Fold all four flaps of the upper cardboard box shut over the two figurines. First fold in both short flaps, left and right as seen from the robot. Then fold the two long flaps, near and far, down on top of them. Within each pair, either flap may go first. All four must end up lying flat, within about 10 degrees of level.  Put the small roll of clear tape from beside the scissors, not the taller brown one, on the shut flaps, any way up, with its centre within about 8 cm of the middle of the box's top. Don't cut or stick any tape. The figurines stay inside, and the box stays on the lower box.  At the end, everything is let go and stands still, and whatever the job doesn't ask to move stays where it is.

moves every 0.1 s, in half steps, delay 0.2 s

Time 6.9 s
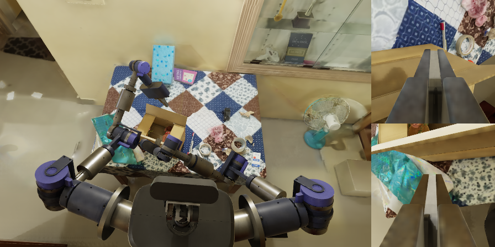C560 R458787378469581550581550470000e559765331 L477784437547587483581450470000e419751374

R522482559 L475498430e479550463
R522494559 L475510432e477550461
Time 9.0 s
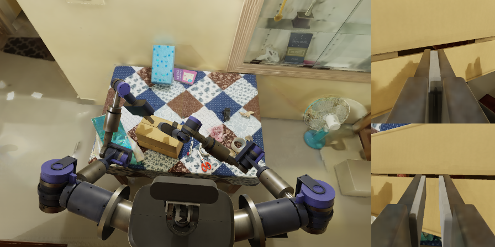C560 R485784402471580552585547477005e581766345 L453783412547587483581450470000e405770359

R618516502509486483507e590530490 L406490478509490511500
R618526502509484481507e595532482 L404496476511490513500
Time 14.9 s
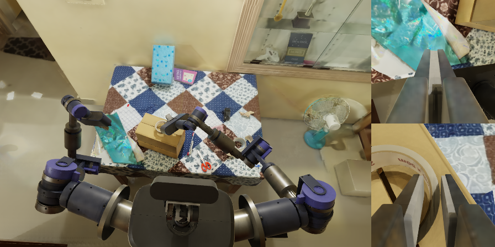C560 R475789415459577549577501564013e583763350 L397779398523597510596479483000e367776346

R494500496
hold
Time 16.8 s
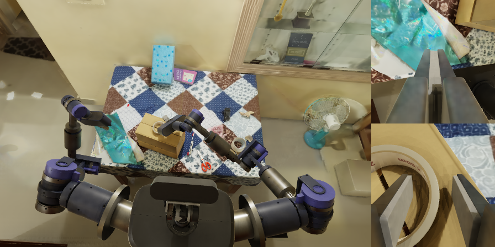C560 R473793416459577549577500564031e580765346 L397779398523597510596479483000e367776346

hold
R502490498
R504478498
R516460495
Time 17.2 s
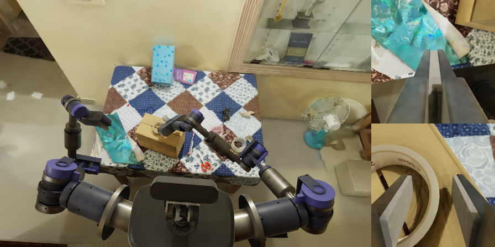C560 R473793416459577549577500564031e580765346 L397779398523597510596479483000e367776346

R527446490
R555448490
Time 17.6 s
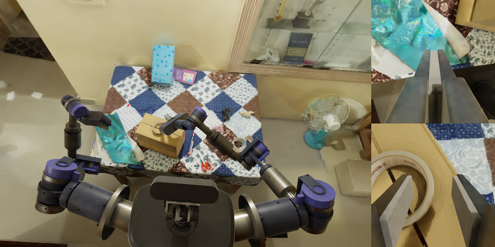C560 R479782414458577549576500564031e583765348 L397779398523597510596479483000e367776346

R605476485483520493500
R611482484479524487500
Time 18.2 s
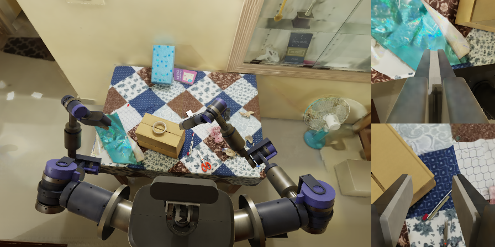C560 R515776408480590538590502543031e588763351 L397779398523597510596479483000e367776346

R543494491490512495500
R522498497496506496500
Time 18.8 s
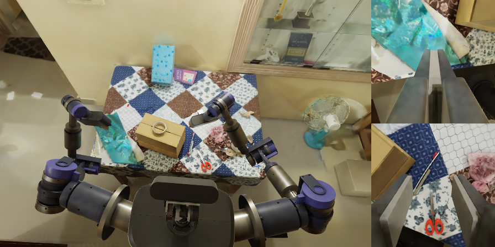C560 R525774406488594532594500534031e588761352 L397779398523597510596479483000e367776346

hold
hold
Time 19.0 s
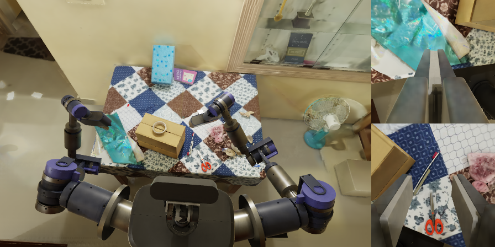C560 R525774406488594532594500534031e588761352 L397779398523597510596479483000e367776346

hold
hold
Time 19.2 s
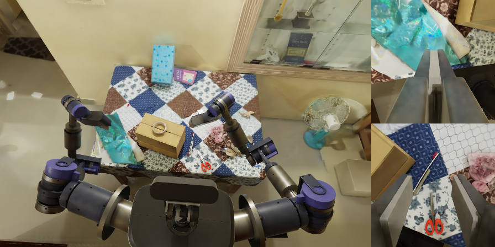C560 R525774406488594532594500534031e588761352 L397779398523597510596479483000e367776346

hold
hold
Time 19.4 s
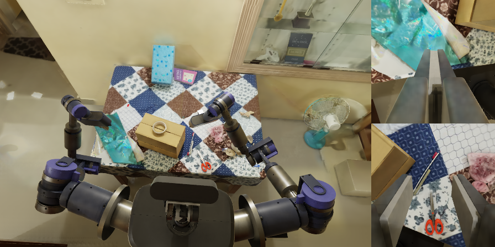C560 R525774406488594532594500534031e588761352 L397779398523597510596479483000e367776346

hold
hold
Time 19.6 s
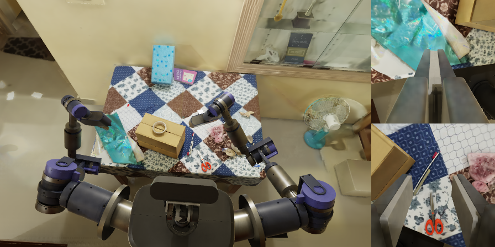C560 R525774406488594532594500534031e588761352 L397779398523597510596479483000e367776346

hold
hold
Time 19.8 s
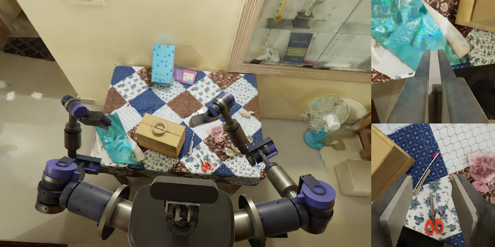C560 R525774406488594532594500534031e588761352 L397779398523597510596479483000e367776346

done
